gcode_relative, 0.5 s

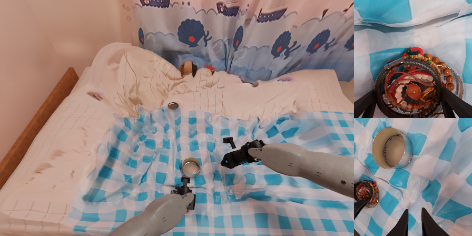R 532 -170 175, 14 45 -88, 42 -83 -36, 15. L 392 35 34, 16 0 -99, -17 -99 -3, 74. Base. Camera 158 61 981, 63 0 -77, 0 -100 0

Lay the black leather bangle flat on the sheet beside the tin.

T1 G91 G1 X0.0 Y0.0 Z0.0 A0.0 B0.0 C0.0 S15.0
T2 G91 G1 X9.7 Y4.5 Z39.3 A0.0 B-0.8 C-0.3 S69.8
